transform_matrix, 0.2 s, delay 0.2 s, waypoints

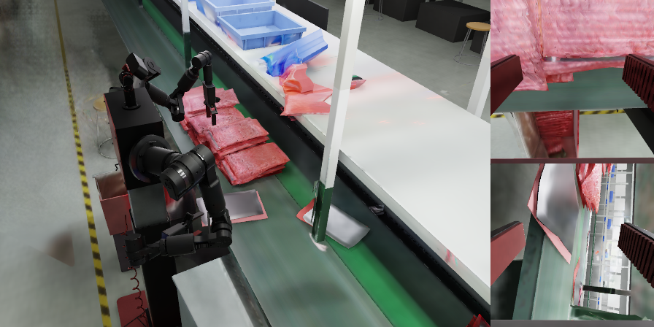R 123 -173 62, 82 53 -21, 18 11 98, 85. L 381 452 176, 2 -3 -100, -2 -100 3, 86. Camera -217 -1515 1303, 31 77 -56, 93 -37 0
right matrix: -0.538 0.179 0.824 0.123 0.843 0.107 0.527 -0.173 0.006 0.978 -0.208 0.062; gripper: 0.085
left matrix: 1.000 -0.016 0.015 0.381 -0.016 -1.000 -0.026 0.452 0.016 0.026 -1.000 0.176; gripper: 0.086

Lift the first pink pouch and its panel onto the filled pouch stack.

right matrix: -0.532 0.121 0.838 0.134 0.847 0.077 0.526 -0.161 -0.001 0.990 -0.143 0.042
left matrix: 1.000 -0.015 0.016 0.382 -0.015 -1.000 -0.025 0.453 0.016 0.025 -1.000 0.177
